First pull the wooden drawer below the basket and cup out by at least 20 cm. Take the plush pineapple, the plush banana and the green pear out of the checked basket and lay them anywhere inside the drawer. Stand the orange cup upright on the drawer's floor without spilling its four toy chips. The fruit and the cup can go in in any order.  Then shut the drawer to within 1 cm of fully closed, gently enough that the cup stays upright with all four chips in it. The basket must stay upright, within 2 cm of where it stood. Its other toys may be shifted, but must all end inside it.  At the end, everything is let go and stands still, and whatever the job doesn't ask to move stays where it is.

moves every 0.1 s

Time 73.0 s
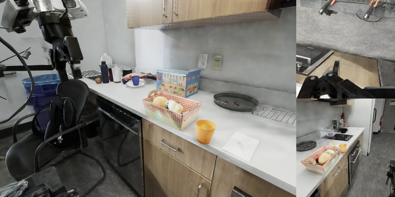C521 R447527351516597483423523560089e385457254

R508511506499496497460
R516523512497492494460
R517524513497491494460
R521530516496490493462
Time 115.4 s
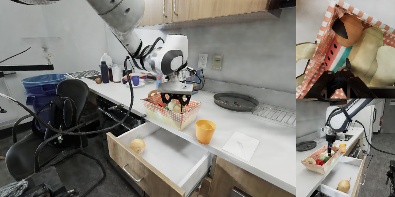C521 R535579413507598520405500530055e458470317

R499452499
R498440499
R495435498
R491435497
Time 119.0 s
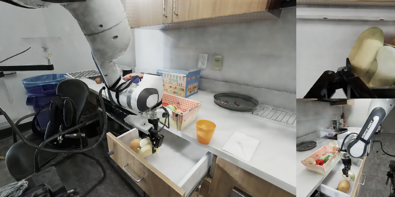C521 R501618386494600495428499570055e456471321

R509523512
R509520511
R509518511
R509517511
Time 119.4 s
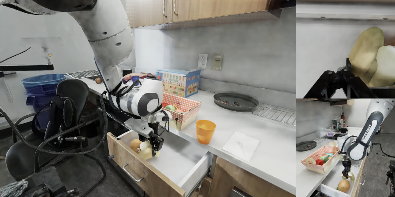C521 R501622386494600495428499570055e458473323

R509517511
R509517511
R509514510
R509512510
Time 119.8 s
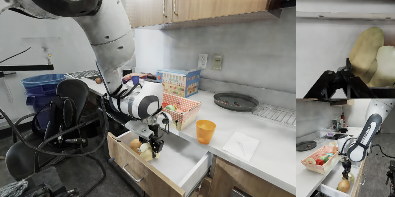C521 R501625386494600495428499570055e459475324

R508509510
R508508510
R508507510
R508507510
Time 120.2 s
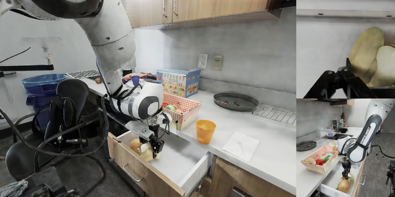C521 R502625387495600495428499570054e459475324

R507507508
R504506506
R503504503
R501501502
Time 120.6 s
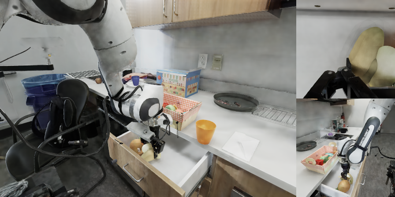C521 R503627389496600496428500570054e460477325

hold
R500498500
R500498500
R499498499
R499498499
R499498499
R499498499
R499498499
R499498499
R499498499
R499498499
R499498499
R499498499
R499498499
R499499499
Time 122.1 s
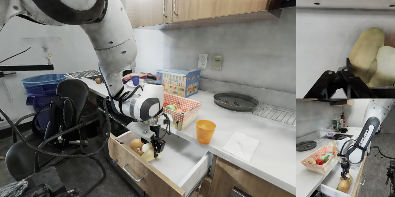C521 R504627389496600497428500570054e460477326

R499499498
R499500498
R499500498
R498500498499500500518
R498500498499500500519
R499484498499500500519
